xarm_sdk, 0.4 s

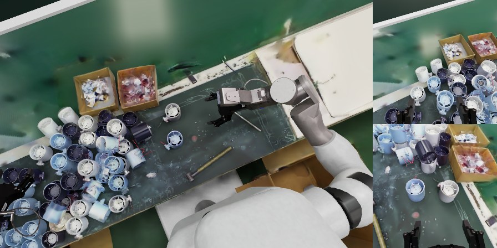R 345 -123 150, 28 69 -67, 95 -31 8, 70. L 365 444 285, 76 -29 -58, -38 -92 -4, 70. Camera 152 48 983, 21 -9 -97, -40 -91 0
right.set_servo_cartesian([344.9, -123.5, 149.9, 173.5, -47.6, 76.7])
right.set_gripper_position(850)
left.set_servo_cartesian([365.1, 443.9, 284.8, -176.2, -54.3, -25.5])
left.set_gripper_position(850)

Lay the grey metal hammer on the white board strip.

right.set_servo_cartesian([265.3, -67.9, 96.3, 176.1, -37.4, 91.8])
